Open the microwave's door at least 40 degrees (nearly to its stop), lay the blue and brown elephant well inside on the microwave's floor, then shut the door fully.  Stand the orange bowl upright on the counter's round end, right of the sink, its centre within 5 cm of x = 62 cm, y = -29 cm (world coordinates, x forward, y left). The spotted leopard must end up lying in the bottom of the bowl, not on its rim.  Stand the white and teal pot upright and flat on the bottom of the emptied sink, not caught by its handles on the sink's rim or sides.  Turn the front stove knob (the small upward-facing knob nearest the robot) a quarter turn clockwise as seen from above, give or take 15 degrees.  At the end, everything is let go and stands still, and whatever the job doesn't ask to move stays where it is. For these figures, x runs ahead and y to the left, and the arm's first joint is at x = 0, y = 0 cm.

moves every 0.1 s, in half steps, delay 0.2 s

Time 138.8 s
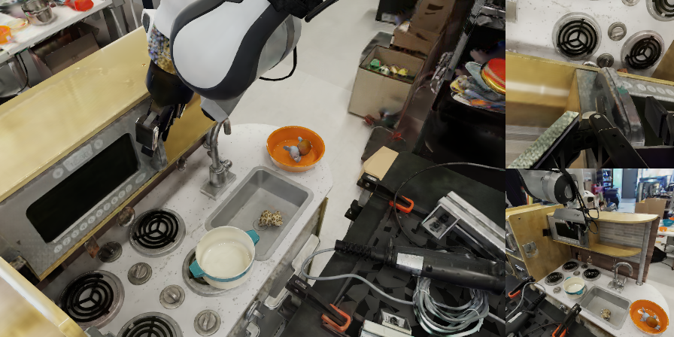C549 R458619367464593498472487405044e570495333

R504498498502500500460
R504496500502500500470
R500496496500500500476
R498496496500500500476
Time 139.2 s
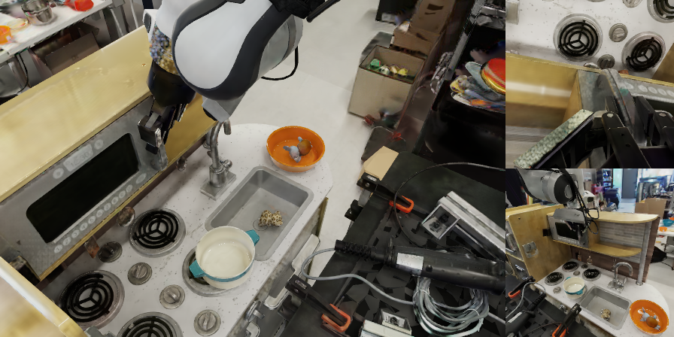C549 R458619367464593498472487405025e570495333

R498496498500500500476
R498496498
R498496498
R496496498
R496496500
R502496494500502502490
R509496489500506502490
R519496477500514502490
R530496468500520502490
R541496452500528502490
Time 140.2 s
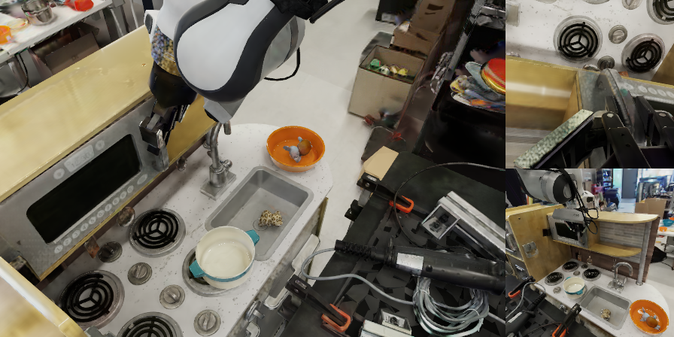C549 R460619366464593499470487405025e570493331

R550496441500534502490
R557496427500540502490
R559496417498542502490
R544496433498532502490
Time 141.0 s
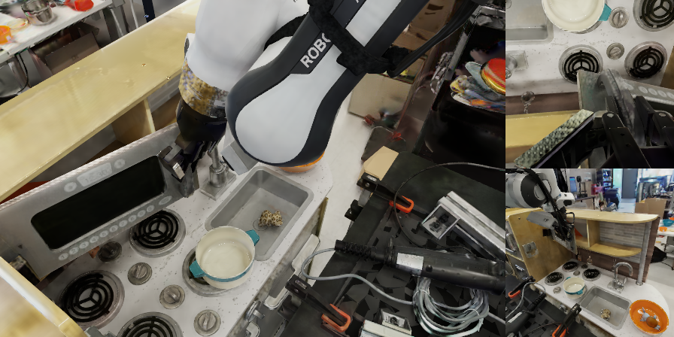C549 R473619350467594511443489419025e572484313

R526496427500534504490
R518496443500528504490
R518496435498530504490
R516496431500532504490
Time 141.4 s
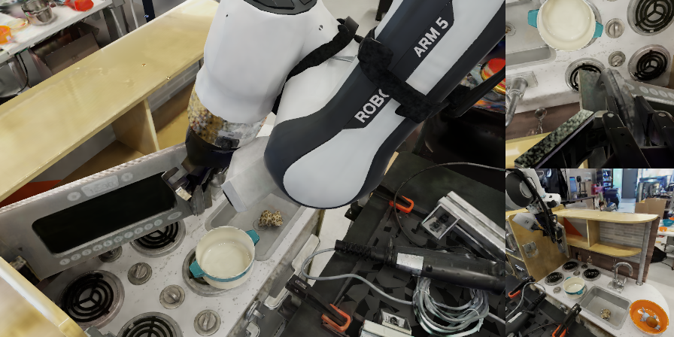C549 R478619340469594516431489429024e573481304

R511496447500526504490
R509496444500526504490
R505494448500524504490
R503494456500520502490
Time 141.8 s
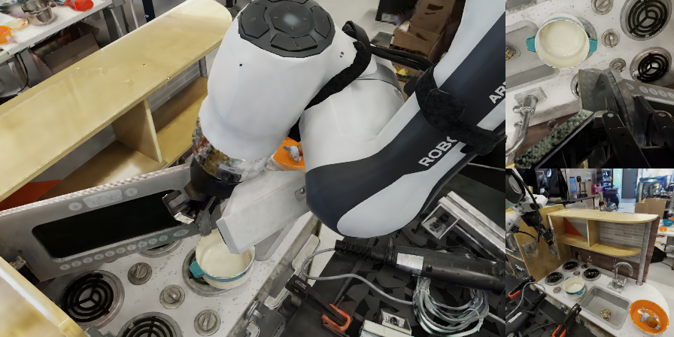C549 R481619331471594520421489439025e574480297

R502494460500518502490
R500494466500516502490
R498494470500514502490
R497494480500510502490
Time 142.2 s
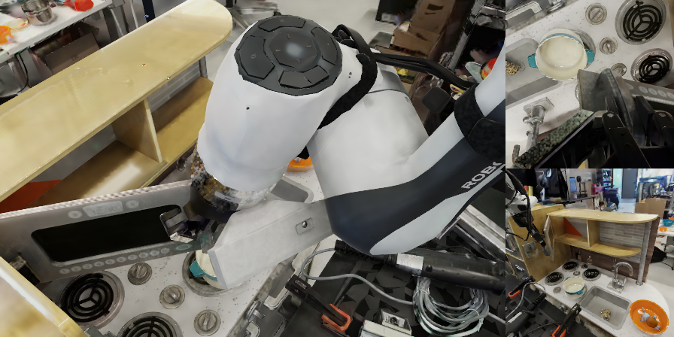C549 R482619324473593523416488447025e575479293

R497494484500510502490
R497494486500508502490
R497494486502510502490
R497494488502508502490
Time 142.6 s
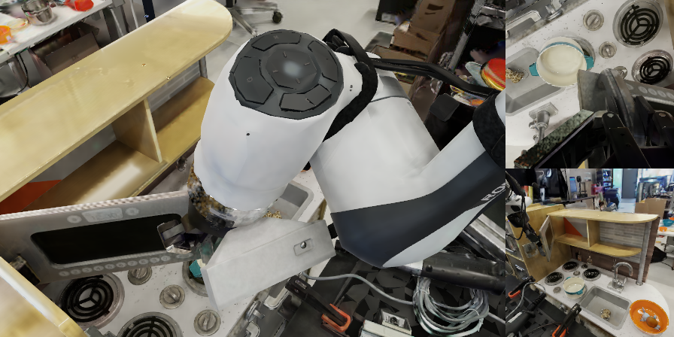C549 R483619320474594524413488452025e576479291

R497494490502508502490
R496494492502508500490
R496494496
R496494502
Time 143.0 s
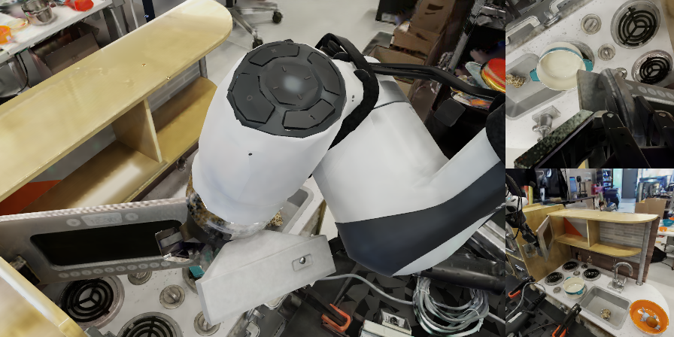C549 R483619317474593525412488455025e577479291

R496494506
R496494508
R496494508
R496494508
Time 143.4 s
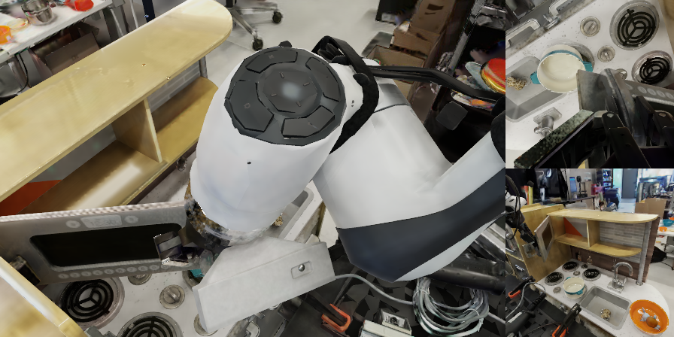C549 R483619316475593525411488456025e577479290

R496494508
R495494510
R495494510
R495494510
R495494510
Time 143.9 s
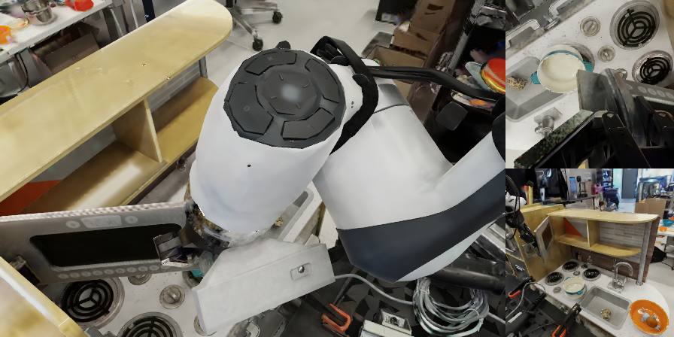C549 R483619316475593525411488456025e577478290

R495494510
R495494510
R495494510502500500530
R495494510502500500530
R495494510502500500530
R497498510502500500521
R502504508502498498512
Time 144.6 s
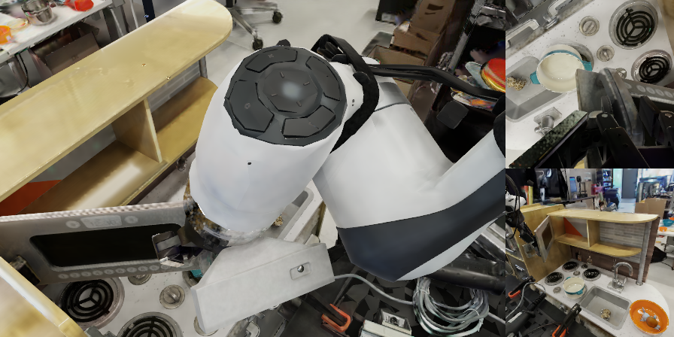C549 R482618316474593525411487457043e577478291

R502508506
R502510504
R500508504
R500508504
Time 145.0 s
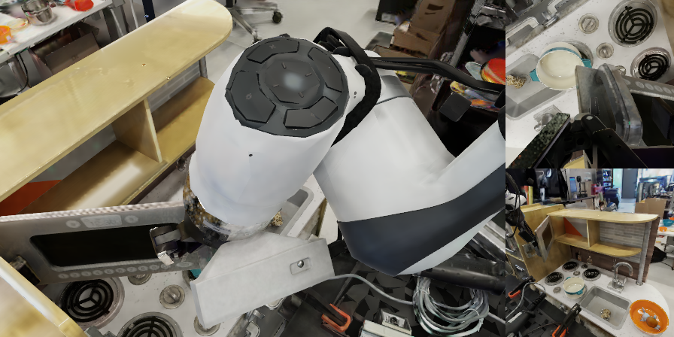C549 R482617317474593525411487457055e578478291

R498508504
R498508502
R496504502
R496502502
R515500491
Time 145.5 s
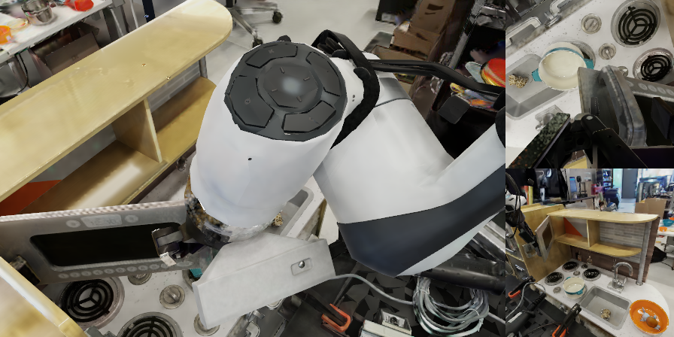C549 R483618317475593526411488456055e577478291

R533500478
R561498480498486496500
R587496485497476490500
R594492498495464486500
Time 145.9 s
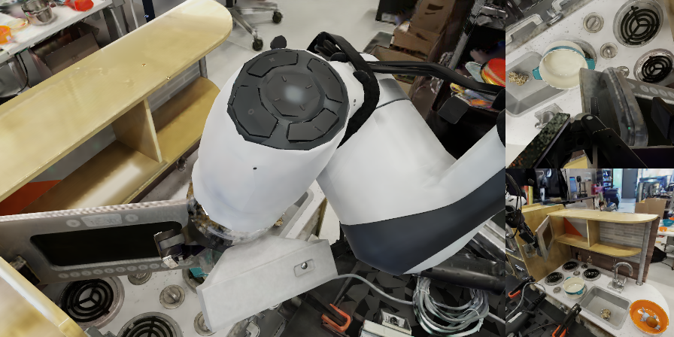C549 R485620317475593527412490453055e578478291

R594488510493456484500
R500500500500500500500
R500500500500500500500
R498500492
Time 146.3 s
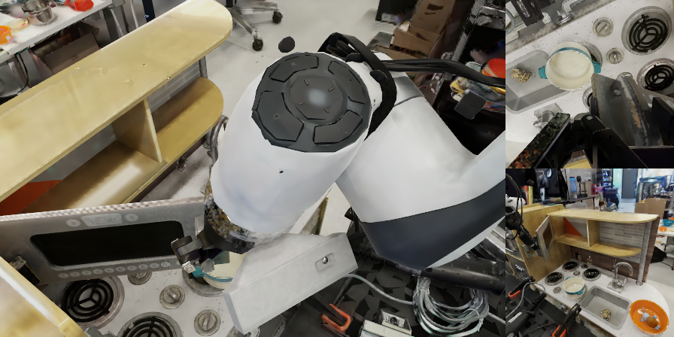C549 R488620318476593526416494446055e579478292

R498502492
R500500494
R500500494
R500500494
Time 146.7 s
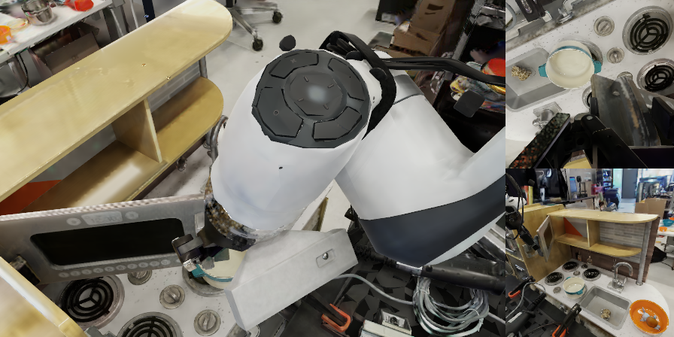C549 R488620318476593526416494446055e579478292

R503500482494502504500
R508500470490500505500
R520500461488496503500
R535500456484494501500
R560498468486486495500
R577494483491480489500
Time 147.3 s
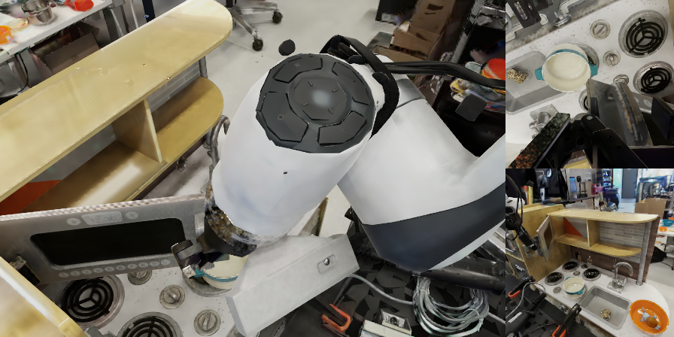C549 R488621315475594524417492445055e580477292

R585488513493474488500
R586486537497470488500
R578486543497472490500
R563496556497472490500
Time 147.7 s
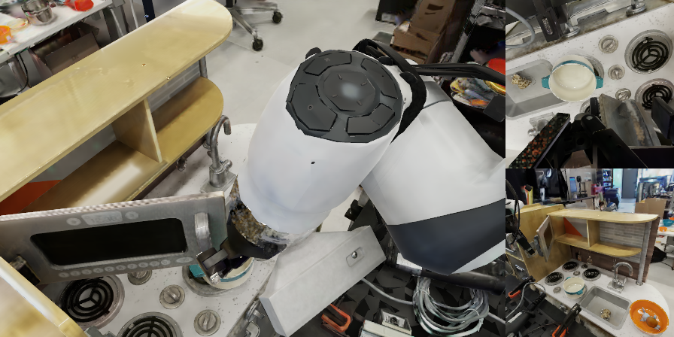C549 R497622316478596520423496436055e583476295

R548508563496472492500
R536518566496472492500
R520530569496474496500
R507542575496476496500
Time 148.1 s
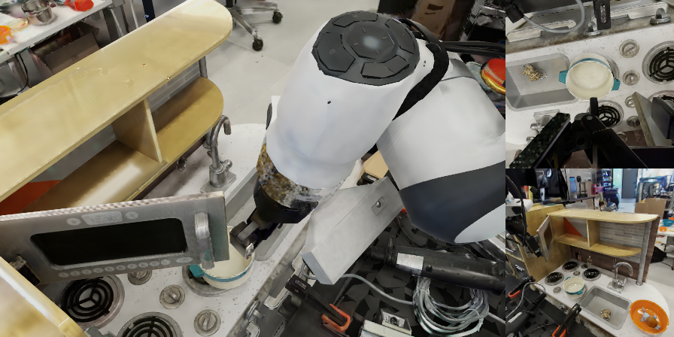C549 R504622327482597518432501426055e586476298

R497552578498476496500
R494544558500482498500
R488544563502482498500
R484544569502480498500
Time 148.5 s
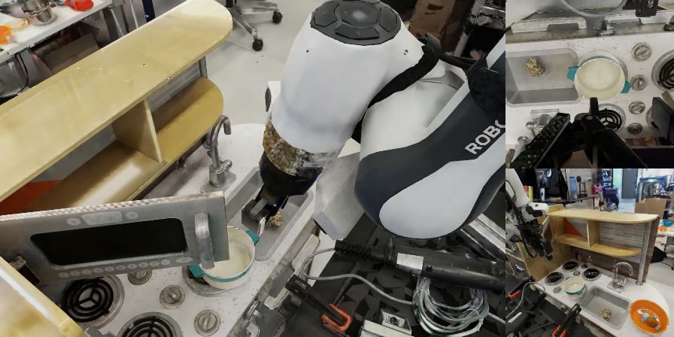C549 R505627338482598513441500419055e580478300

R483546581500478498500
R486536569500484498500
R484540571500484498500
R482542571500482498500
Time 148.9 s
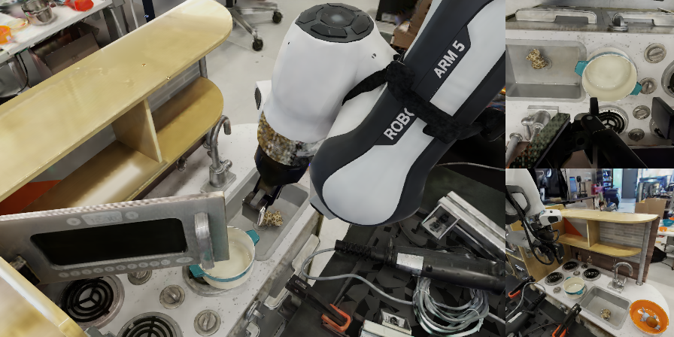C549 R504633347483598512449502414055e573482306

R479548577500480498500
R484540563500486498500
R490542568500484498500
R492544570498482496500
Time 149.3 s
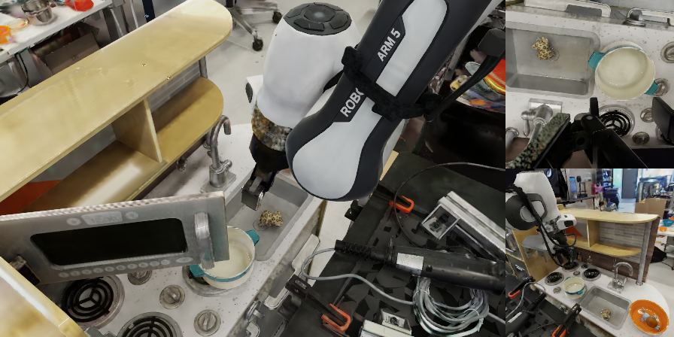C549 R502639358484598510456502410055e568487315

R493548580498478496500
R494538566498484496500
R500542568498482496500
R502544568498478494500
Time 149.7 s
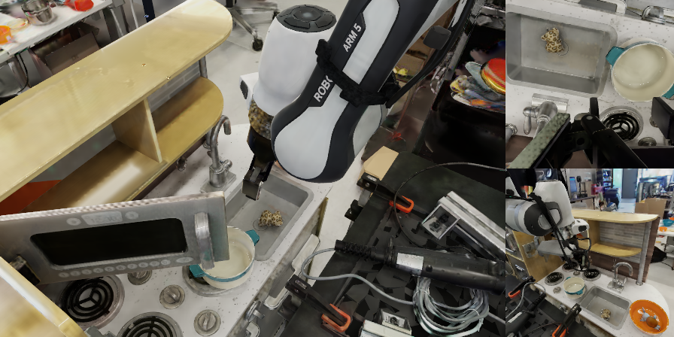C549 R502645368485598509463503407055e566492323

R505548576498476494500
R504538562500482496500
R508542567498480496500
R510544567498478494500
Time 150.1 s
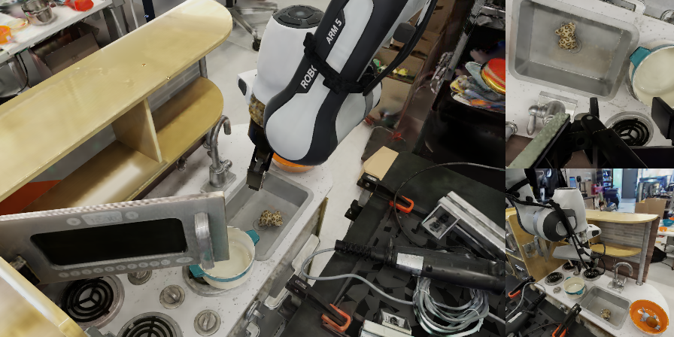C549 R503650378486599507472503404055e565498332

R513548575498476494500
R510538561498482496500
R514540563498480496500
R518544565498478494500
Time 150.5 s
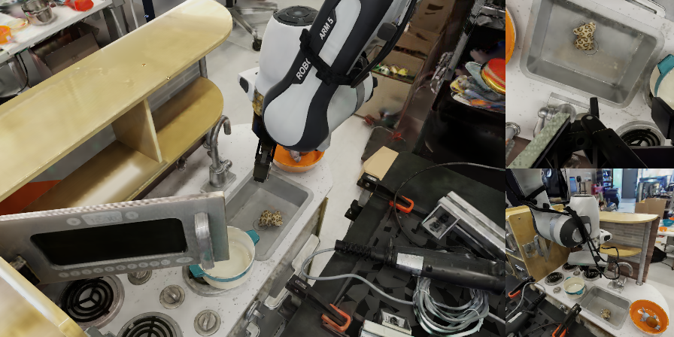C549 R505656388488599505481503402055e566503339

R522546573498476494500
R516538559500480496500
R518540561500480496500
R522544563498478494500
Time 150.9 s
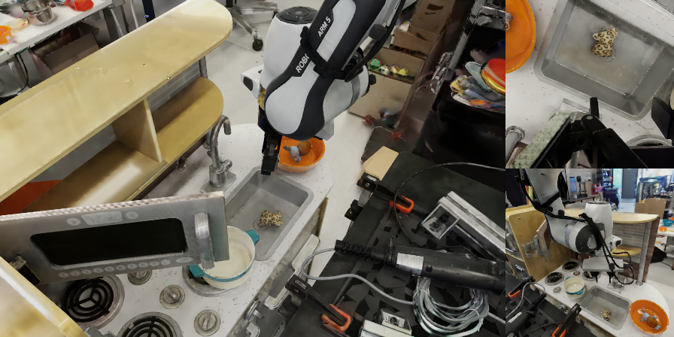C549 R508662397489599504490503401055e567509346

R526548572498476494500
R520538559498482496500
R524540562498480496500
R526542564498478496500
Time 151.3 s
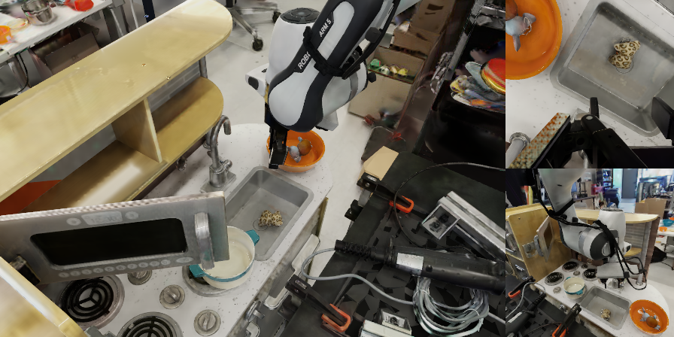C549 R513667407491600503499503400055e569516352

R532546570498476494500
R523538555498480496500
R527540558498480496500
R528542560498478496500
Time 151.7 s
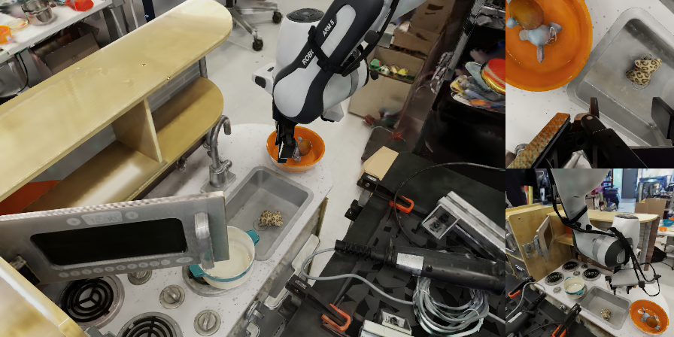C549 R518672416493600501508502400055e572522357

R534546568498476494500
R525538554500480496500
R527540558500480496500
R529542556498480496500
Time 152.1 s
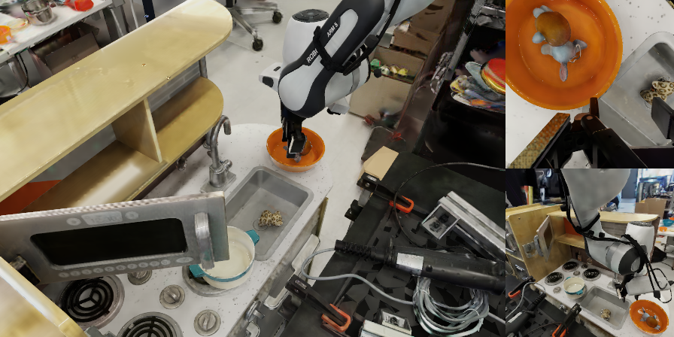C549 R523677425495600501516501401055e575529362

R531542558498478496500
R523534548498482496500
R519530543498484498500
R514528537498484498500
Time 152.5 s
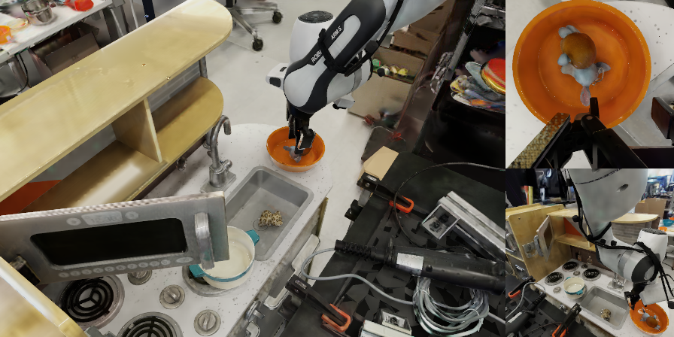C549 R529682432497600500524501403055e578536365

R510524533500486498500
R510522529500486498500
R509520523500488498500
R503514514498490498500
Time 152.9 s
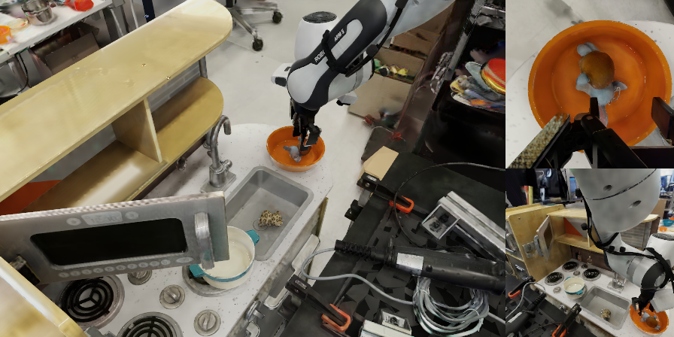C549 R532685438498600500529500404055e580541367

R501512512498492498500
R501512510498492498500
R503512512500490498500
R505514512500490498500
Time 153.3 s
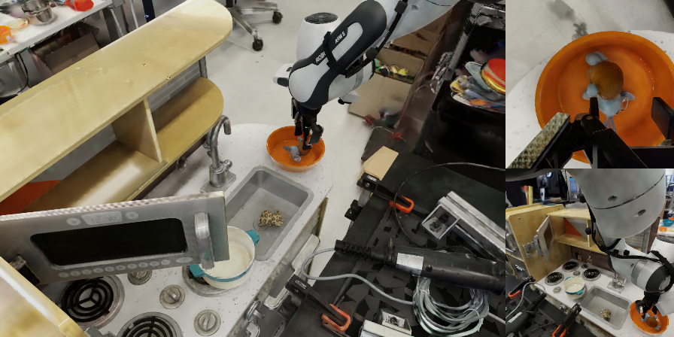C549 R533687440498600499531500405055e581544368

R505512510500490498500
R502510506498492498500
R498506504498494498500
R496504500498494498500
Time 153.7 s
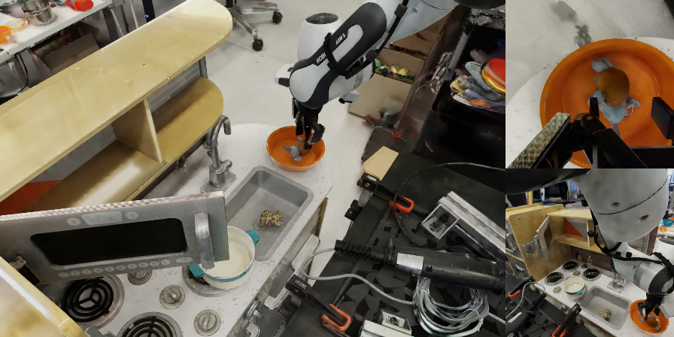C549 R535688442499600500533500405055e581545368

R494504498500494498500
R496504498500494498500
R496504498500494498500
R496504498
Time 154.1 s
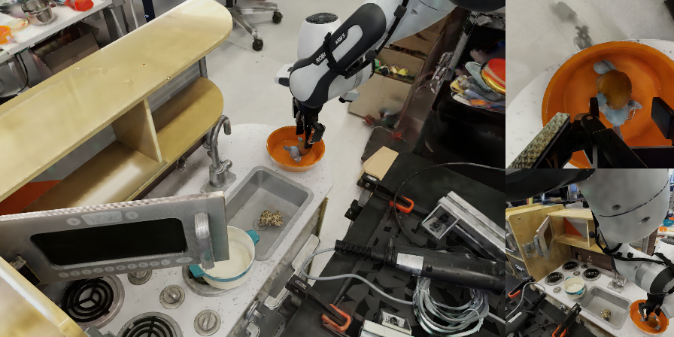C549 R535688442499600499533500406055e581546368

R496502498
hold
hold
hold
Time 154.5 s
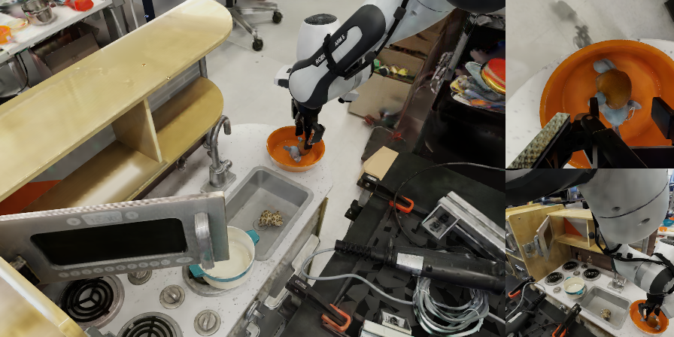C549 R534689442499600499535499406055e581546368

hold
hold
R504500502
R504500502
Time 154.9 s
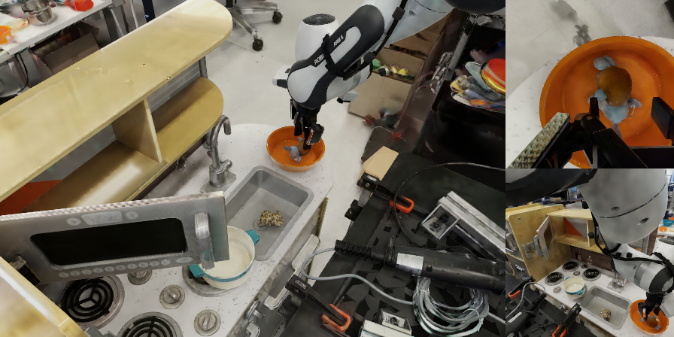C549 R534689442499600499535499406055e581547368

R504500502
R504504502500506500500
R504506504500514500500
R504512506500524500500
R502518506500532500500
R498526506500534500500
R496532506500534500500
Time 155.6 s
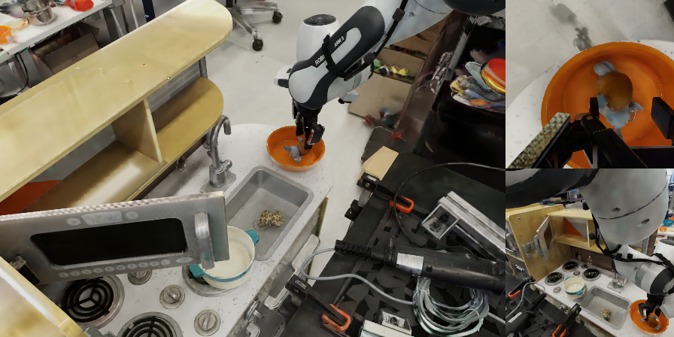C549 R535690443500600499529499404055e580548368

R494534504500526502500
R494534504500520502500
R494530504500514502500
R494526506500512502500
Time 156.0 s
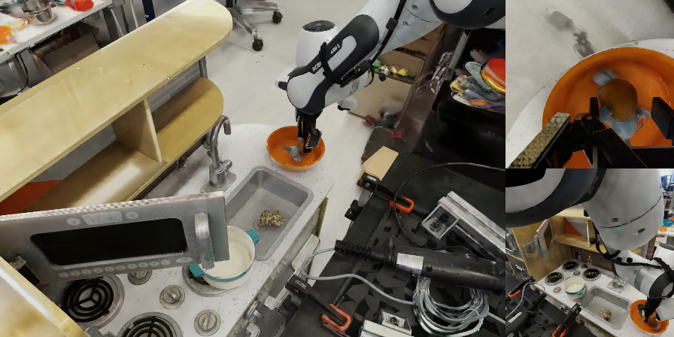C549 R535694443501600499518499402055e579551368

R494520506500510502500
R494518504500508502500
R494518502500508502500
R494514502500508502500
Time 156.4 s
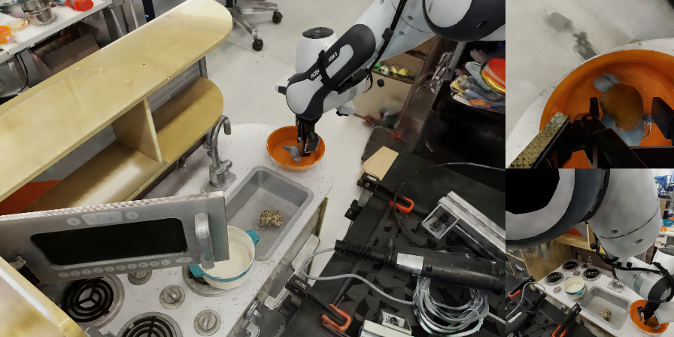C549 R535697443501600500516499401055e579555368

R494510500500506502500
R494506502500506502500
R496504502500506502500
R496504502500506502500
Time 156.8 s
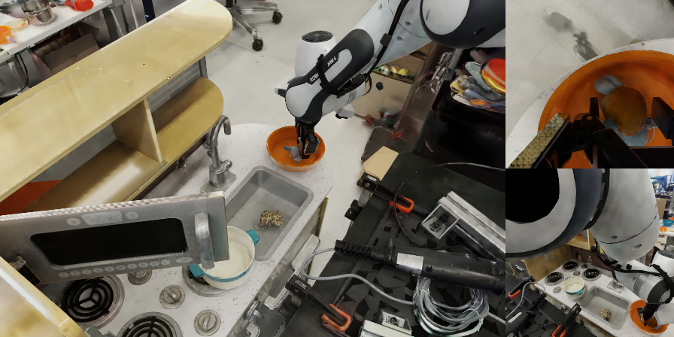C549 R535699443501600500516499401055e579557367

R496504500500506502460
R496504500500506502460
R496502500500506502460
R498502500500504502460
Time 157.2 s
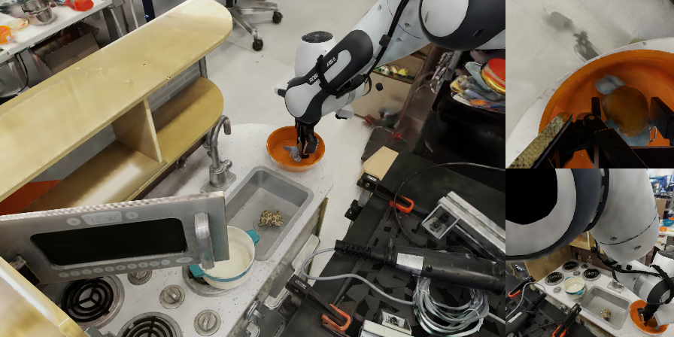C549 R535699443500600500515500401042e578557367

R498502500500504500464
R498502500500502500465
R498502500500502500465
hold
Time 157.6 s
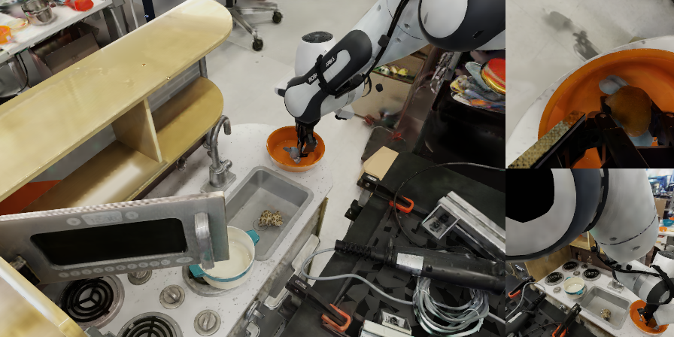C549 R535700443500600499513499401035e578558367

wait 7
R502484500
R502470500
R502444496
R507418490
R512400475
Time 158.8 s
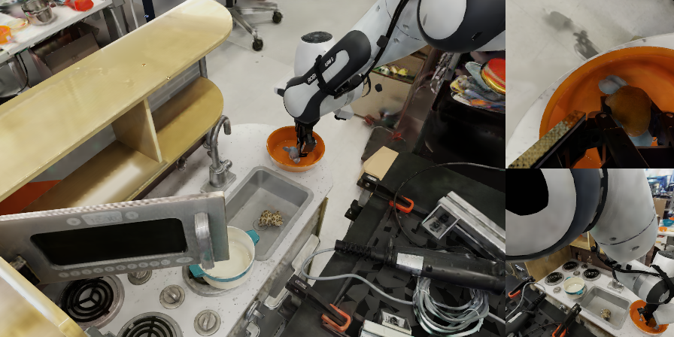C549 R534699444500600500513500401035e578556367

R521392459
R525402449
R529416446
R527440452
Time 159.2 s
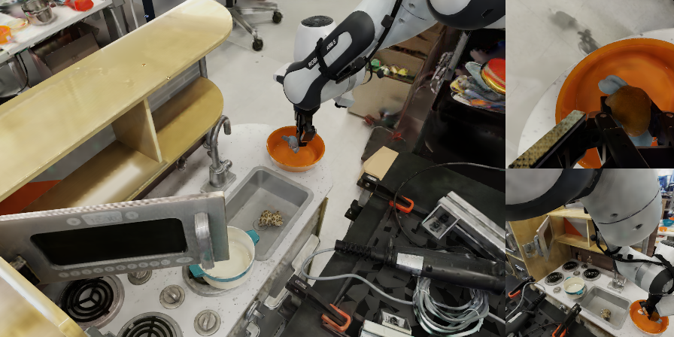C549 R533688444500600501512501401035e578547367

R522462461
R518476469
R513482477
R511484481
